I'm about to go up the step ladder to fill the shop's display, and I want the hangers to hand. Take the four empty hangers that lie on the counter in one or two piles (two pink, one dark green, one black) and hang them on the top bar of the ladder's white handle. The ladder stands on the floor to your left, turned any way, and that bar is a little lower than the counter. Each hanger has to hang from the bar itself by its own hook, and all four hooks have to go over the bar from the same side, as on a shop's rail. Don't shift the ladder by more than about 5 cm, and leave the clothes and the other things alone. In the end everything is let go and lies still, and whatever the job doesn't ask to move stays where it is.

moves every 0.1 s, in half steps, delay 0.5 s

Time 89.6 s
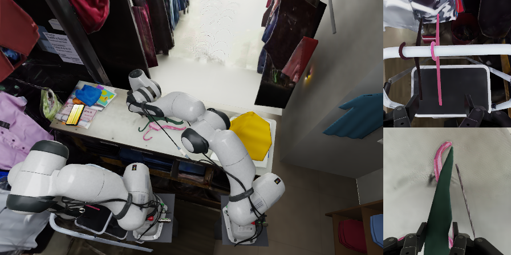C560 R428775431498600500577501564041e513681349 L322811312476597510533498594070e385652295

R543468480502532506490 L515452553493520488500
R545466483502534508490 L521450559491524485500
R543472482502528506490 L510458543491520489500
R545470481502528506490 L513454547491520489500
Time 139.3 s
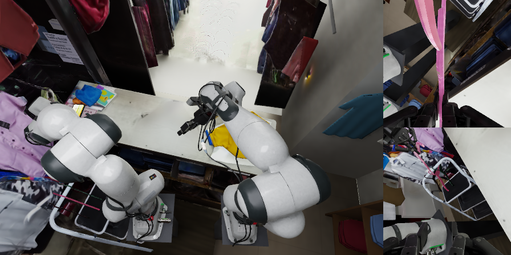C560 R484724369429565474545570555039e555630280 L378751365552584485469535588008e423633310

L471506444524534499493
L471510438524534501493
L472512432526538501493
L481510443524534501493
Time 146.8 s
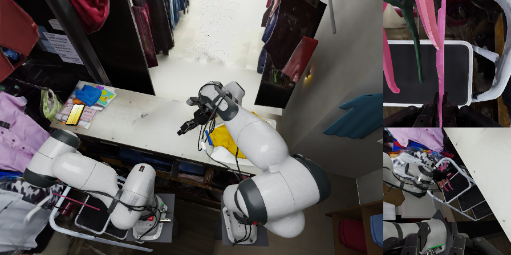C560 R484724370429565475545570555039e555630280 L342842335485599505529500596008e372677319

L451554511502500508493
L458556508500500508493
L464558506500498508493
L472560502500498508493
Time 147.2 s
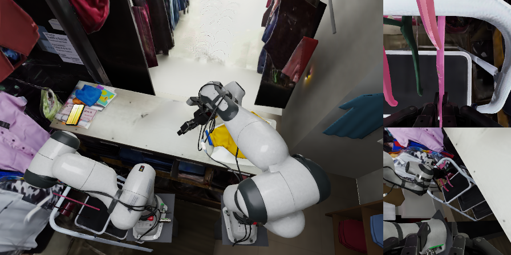C560 R484724370429565475545570555039e555630280 L335843338482598506529499596008e371680319

L478562501500500506493
L484564499
L486564499
L488560497
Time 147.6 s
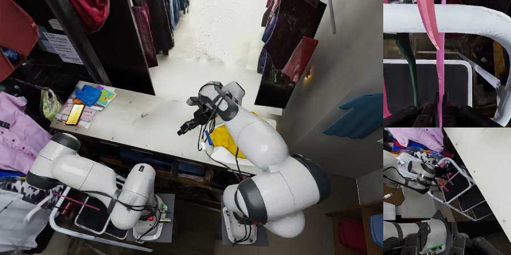C560 R484724370429565475545570555039e555630280 L330847340479597508529499596008e369685319

L488556497
L490550497
L490548497
L490546497
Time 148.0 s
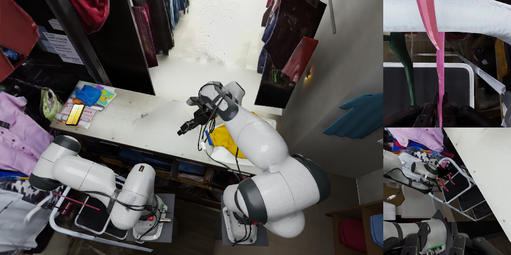C560 R484724370429565475545570555039e555630280 L328852340477597508530499595008e367690319

L490544495
L490540495
L490538495e499538516
L490534495e501534516
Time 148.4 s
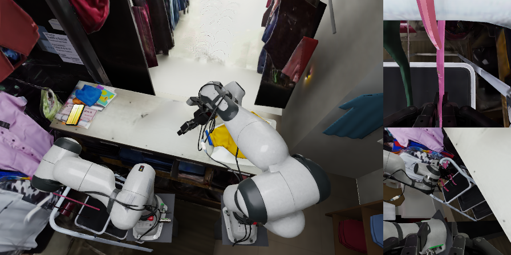C560 R484724370429565475545570555039e555630280 L328857340477597508530499595008e366695319

L490530493
L492528496
L494526500
L496524502
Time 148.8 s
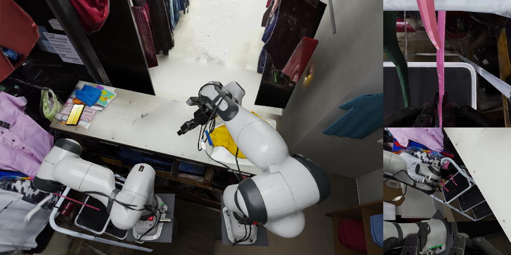C560 R484724370429565475545570555039e555630280 L328859341477597508530499595008e365697319

L494524502
L494518502
L496512502
L500506500
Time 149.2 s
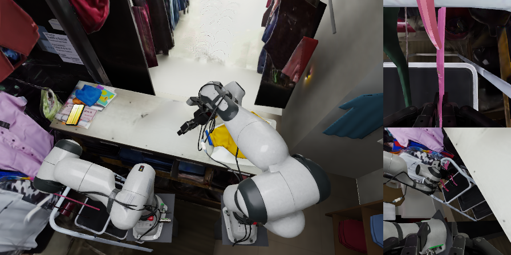C560 R484724370429565475545570555039e555630280 L328860340477597509530499595008e365698319

hold
L504498496
L504498496
L504498496
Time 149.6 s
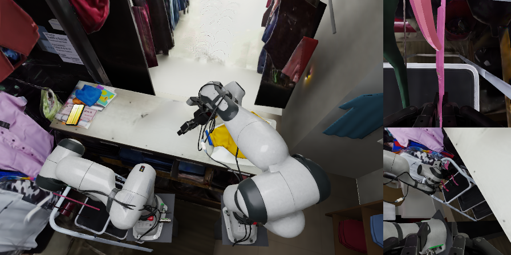C560 R484724370429565475545570555039e555630280 L327862340476597508529500596008e366700321

L504498496
L504498496
L504498496
L504498496
L504498496
L504504496
L504508498
L504508498500500500523
L504508498500500500523
L504508498500500500523
L502506500500500500511
L498500502
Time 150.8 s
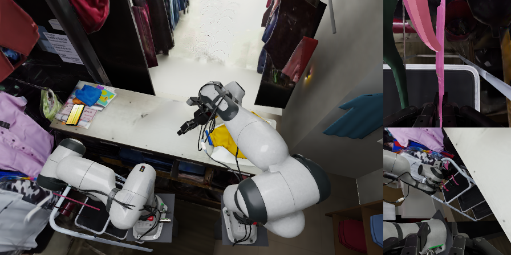C560 R484724370429565475545570555039e555630280 L326863340475597507529500596008e366702322

L494498504
L492496504
L492496504
L494498504
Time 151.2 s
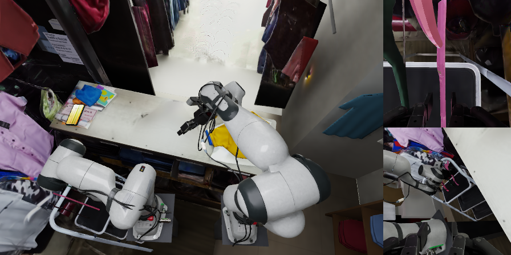C560 R484724370429565475545570555039e555630280 L328864339476597507529500596031e366702322

L496498504
hold
hold
hold
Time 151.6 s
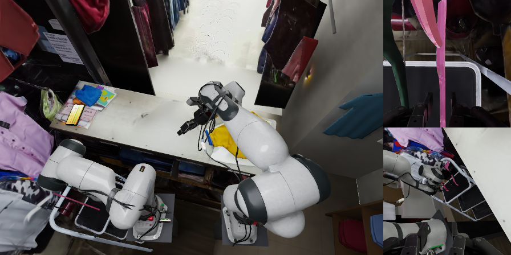C560 R484724370429565475545570555039e555630280 L328865339476597507529500596031e366702322

L504488500
L508476500
L514454499
L522432495
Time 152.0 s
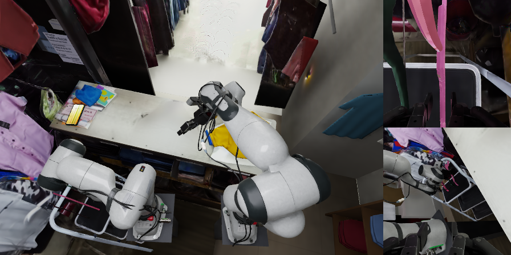C560 R484724370429565475545570555039e555630280 L327864340476597507529500596031e366702322

L529406492
L533388490
L535368488
L537354486
L539344484500496494500
L541340484498496492500
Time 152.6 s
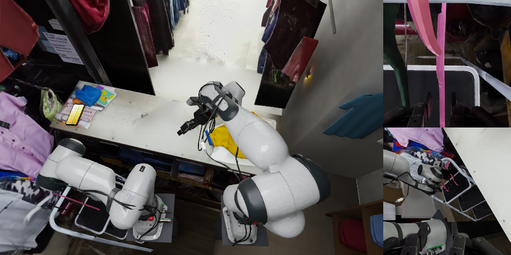C560 R484724370429565475545570555039e555630280 L326862340474596507530501596031e366701322

L543338482498496492500e597328491
L543336484498496492500
L541358484496496492500
L541380486496498494500
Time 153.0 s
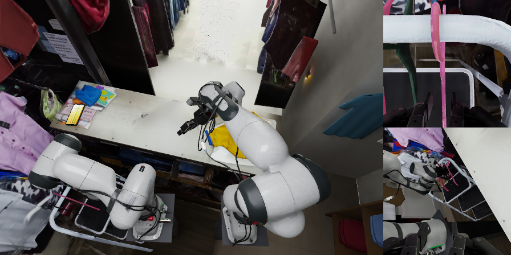C560 R484724370429565475545570555039e555630280 L327845340472596509531500595031e369685320

L537422490496498494500
L533456492498498494500
L527482491498498494500
L523494491498498496500
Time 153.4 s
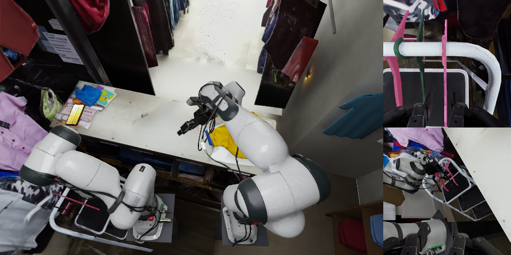C560 R484724370429565475545570555039e555630280 L328824340473596509530499595031e379665318

L518496493
L516496495
L512494497
L508492498
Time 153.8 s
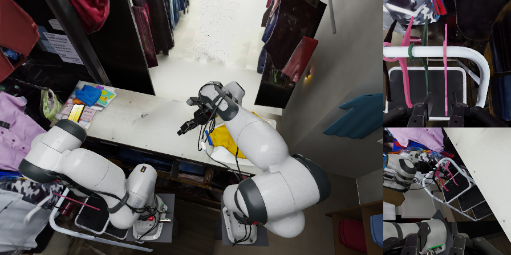C560 R484724370429565475545570555039e555630280 L330812339474596509530499595031e388654317

L504490500
L502492500
L502494500
hold
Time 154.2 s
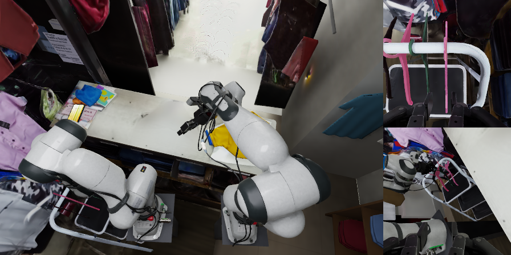C560 R484724370429565475545570555039e555630280 L332813338475596509530499595031e389653317

hold
hold
hold
hold
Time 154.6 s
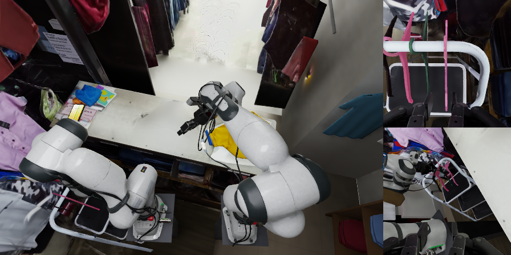C560 R484724370429565475545570555039e555630280 L333812338476597508530499595031e390652317

hold
hold
hold
hold
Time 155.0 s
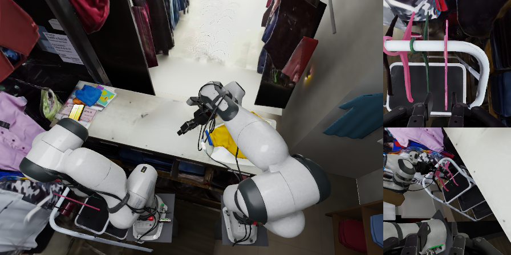C560 R484724370429565475545570555039e555630280 L333812338476597508529499596031e390652317

hold
hold
hold
hold
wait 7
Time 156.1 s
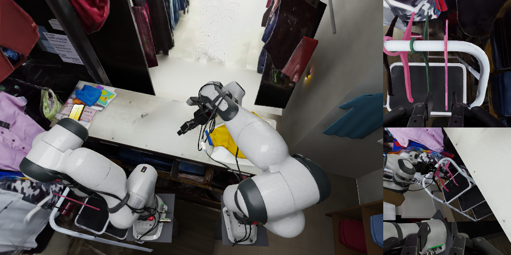C560 R484724370429565475545570555039e555630280 L333812338476597508529500596031e390652317

done
